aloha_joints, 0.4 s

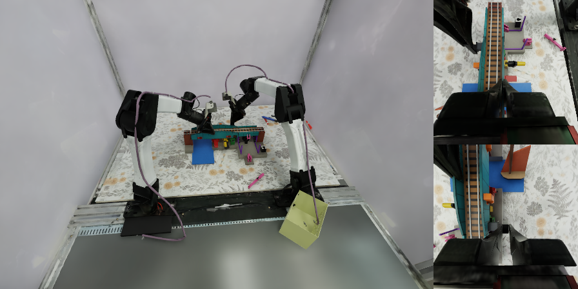R joints 16 131 118 -64 -43 -70, 440 -80 111, -2 71 -71, 100 2 -1, 15. L joints -23 105 72 -23 53 49, 338 31 122, 0 -87 -50, -100 1 -1, 5. Camera -381 67 707, 73 -6 -69, -8 -100 0
[-0.410, 1.826, 1.251, -0.395, 0.927, 0.862, 0.06, 0.274, 2.290, 2.059, -1.111, -0.744, -1.215, 0.17]

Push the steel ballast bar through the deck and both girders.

[-0.409, 1.828, 1.253, -0.396, 0.929, 0.861, 0.00, 0.276, 2.268, 2.017, -1.099, -0.750, -1.204, 0.00]
